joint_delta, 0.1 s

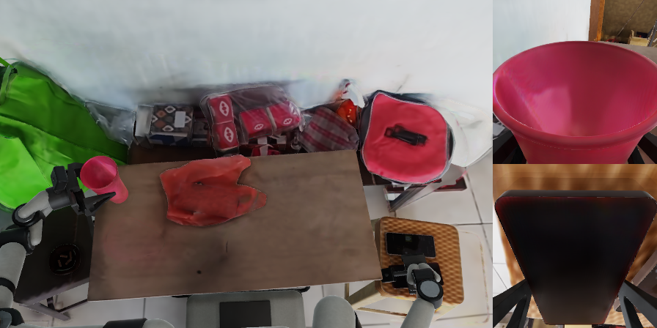R joints 37 35 47 -103 -70 -34 -69, 202 -561 -225, 1 -30 -96, 100 3 0, 75. L joints -61 81 -83 -77 88 -37 -79, 412 340 170, 39 -91 -17, -92 -39 0, 76. Camera 64 -9 1048, 40 -1 -92, -3 -100 -1

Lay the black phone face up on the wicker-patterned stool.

R496504485516485503514485 L500500500500500500500483
